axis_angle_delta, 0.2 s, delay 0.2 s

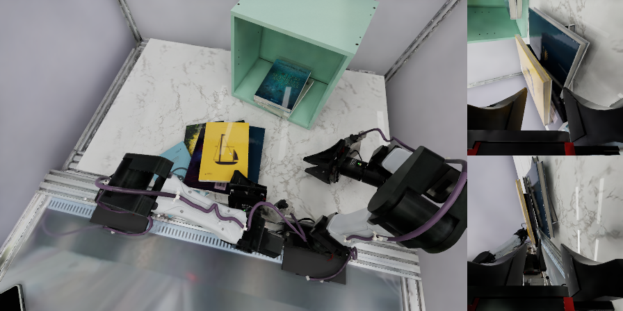R 210 -243 98, 37 85 -39, -17 -35 -92, 55. L 112 -42 91, 90 -1 -43, -43 -11 -90, 58. Camera -93 -68 717, 41 9 -91, 21 -98 0

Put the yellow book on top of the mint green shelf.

right position: 0.0 0.0 0.0; rotation: 0.44 -0.87 0.22 0.1; gripper: 5.5
left position: 3.2 -0.3 -0.6; rotation: -0.89 -0.45 0.05 1.2; gripper: 6.0
